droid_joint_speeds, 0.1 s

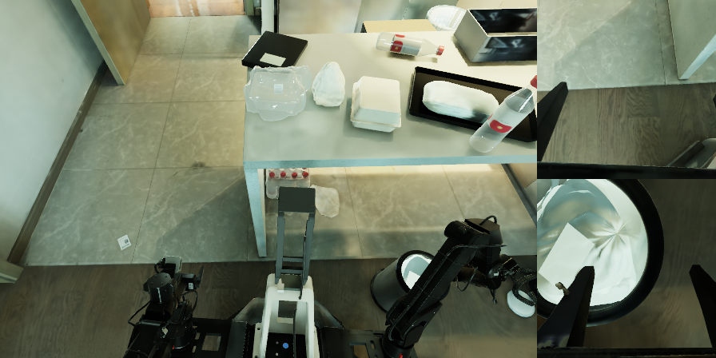R joints -68 116 -50 -4 49 -57, 202 -610 394, 39 4 -92, 5 -100 -2, 65. L joints 0 1 -1 3 0 2, 134 333 555, 83 -2 -56, -3 -100 -1, 101. Camera -112 43 1477, 54 4 -84, 5 -100 -1

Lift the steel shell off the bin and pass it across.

[-0.07, 0.13, -0.07, -0.03, 0.10, -0.16, 0.36, 0.00, 0.00, 0.00, 0.00, 0.00, 0.00, 0.00]
